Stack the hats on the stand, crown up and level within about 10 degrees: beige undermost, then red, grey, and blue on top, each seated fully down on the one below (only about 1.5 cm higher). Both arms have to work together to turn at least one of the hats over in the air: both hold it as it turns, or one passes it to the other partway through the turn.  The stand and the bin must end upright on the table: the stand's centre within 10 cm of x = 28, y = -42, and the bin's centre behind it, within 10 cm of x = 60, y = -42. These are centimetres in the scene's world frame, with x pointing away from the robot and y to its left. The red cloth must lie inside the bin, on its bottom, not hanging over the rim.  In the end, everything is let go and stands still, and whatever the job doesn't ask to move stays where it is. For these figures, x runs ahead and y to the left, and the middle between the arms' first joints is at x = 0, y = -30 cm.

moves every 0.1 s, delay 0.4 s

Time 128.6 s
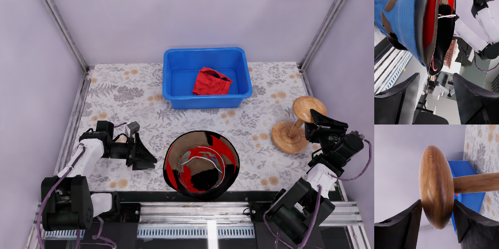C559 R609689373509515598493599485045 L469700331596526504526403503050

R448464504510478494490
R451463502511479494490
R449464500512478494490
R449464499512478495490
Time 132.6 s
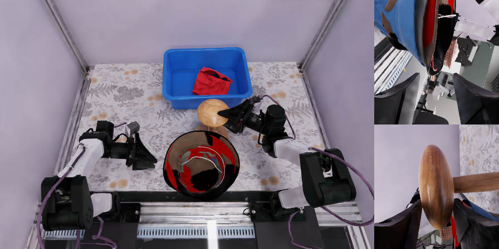C559 R526692374417510555507600493045 L469700331596526504526403503050

R499501497
R499501498
R499501498
R499501498
R499501498
R499501498
R499501498
R500501498
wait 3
R500501499499500500540 L502501500500500500540
R500501500499500500540 L504503500500500500540
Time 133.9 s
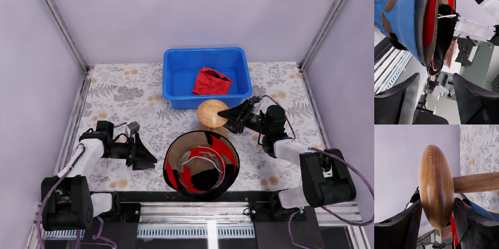C559 R526692374416509554507600494045 L469700331596526504526403503050

R511500492499500500540 L506504499500500500532
R525497490500502499513 L506506499501500500504
R535497483500502499509 L507508497
R540497479501501498505 L507509498
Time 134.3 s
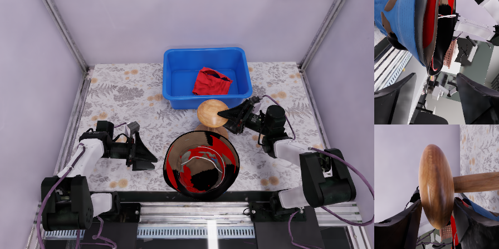C559 R526692373415509553507600493063 L469700331596526505526404504074

R531506471499494496500 L507509498
R523515464497489495500 L507509499
R514518467496488495500 L505508500503501501500
R510522464495486495500 L505509500503500502500
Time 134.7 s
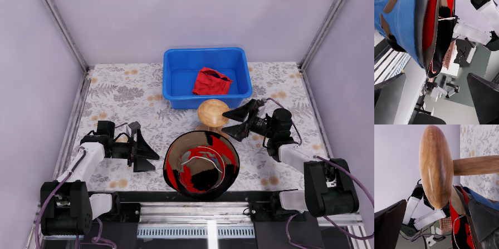C559 R531691368414509551507600494092 L471700332597526505525403506092

R508524461494484494500 L505509500503500502500
R507521467495486494500 L505510499502500502500
R508517466496486494500 L505509499502500502500
R507515466498486494500 L504509500502500502500
